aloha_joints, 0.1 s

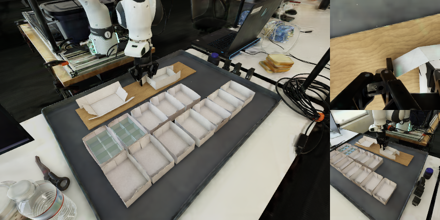R joints 17 14 -15 -156 17 170 -1, 389 -14 12, -1 0 -100, 23 97 0, 41. Camera 919 -362 469, -52 47 -72, 66 75 1
[0.296, 0.246, -0.263, -2.718, 0.297, 2.971, -0.011, 0.47]

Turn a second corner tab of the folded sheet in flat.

[0.248, 0.247, -0.210, -2.715, 0.255, 2.984, -0.206, 0.12]
